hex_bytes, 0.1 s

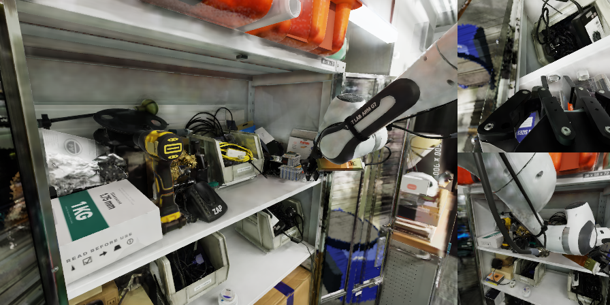R 320 271 815, -3 86 51, -100 0 -7, 26. Camera 603, 0 21 98, 100 -1 0

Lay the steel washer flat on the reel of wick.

7FF7FA800800800800B48
